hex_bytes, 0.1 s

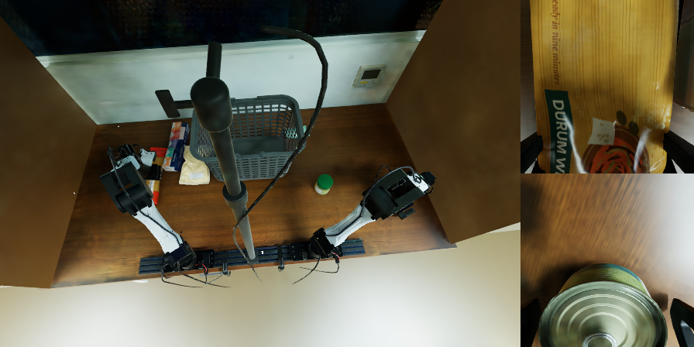R 561 994 375, 12 99 7, 48 1 -87, 104. L -523 999 534, -3 94 34, 100 2 2, 72. Camera 1014, -1 88 47, 100 1 0

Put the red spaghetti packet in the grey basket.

80080080080080080000380F8107927EE7E080286D
